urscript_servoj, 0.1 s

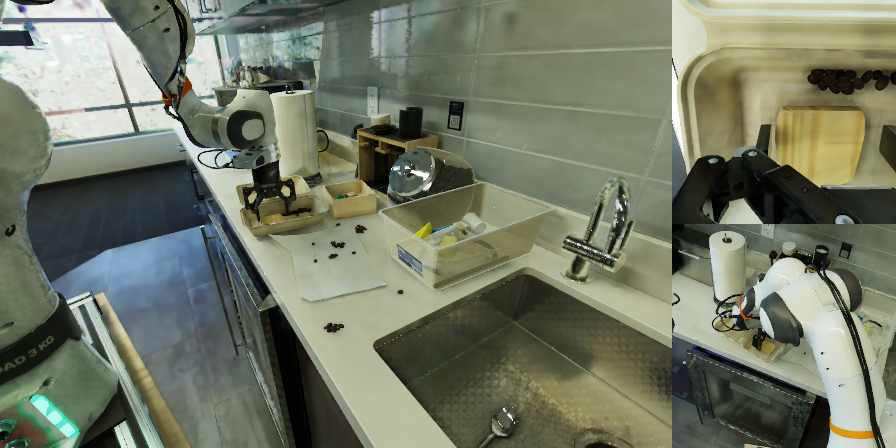R joints 46 41 -16 -110 20 149 130, 536 302 188, 0 0 -100, 91 -40 0, 80. Camera 82 -448 593, 61 65 -46, 71 -70 -6
servoj([0.7996, 0.7185, -0.2841, -1.9179, 0.3490, 2.5923, 2.2624])
rq_move(24)

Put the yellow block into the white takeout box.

servoj([0.8042, 0.7056, -0.2890, -1.9237, 0.3453, 2.5853, 2.2662])
rq_move(25)
